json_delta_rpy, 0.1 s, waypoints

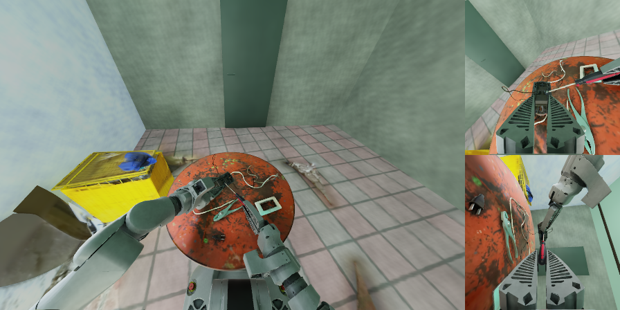R 331 -28 135, 91 40 -9, 11 -3 99, 20. L 435 92 144, 74 -44 -51, -67 -58 -46, 32. Base. Camera 52 26 624, 78 0 -63, 0 -100 0

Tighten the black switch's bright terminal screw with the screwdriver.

{"right": {"position": {"x": -1.8, "y": 0.0, "z": 3.9}, "rotation": {"roll": 13.1, "pitch": 10.2, "yaw": 1.1}, "grip": 0.00}, "left": {"position": {"x": -2.0, "y": -1.8, "z": -1.3}, "rotation": {"roll": -0.6, "pitch": 0.8, "yaw": -0.4}, "grip": 0.00}, "base": {"forward": 0.0, "left": 1.0, "turn_left": 0.0}}
